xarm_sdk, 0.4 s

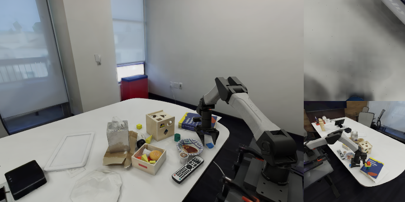R 301 -278 22, -10 9 -99, -65 -76 0, 67. Camera 42 539 602, 61 -71 -36, -76 -65 -2
arm.set_servo_cartesian([301.0, -277.8, 21.9, -179.9, 7.7, -40.6])
arm.set_gripper_position(766)

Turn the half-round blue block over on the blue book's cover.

arm.set_servo_cartesian([301.5, -278.0, 22.1, -180.3, 7.4, -40.7])
arm.set_gripper_position(264)
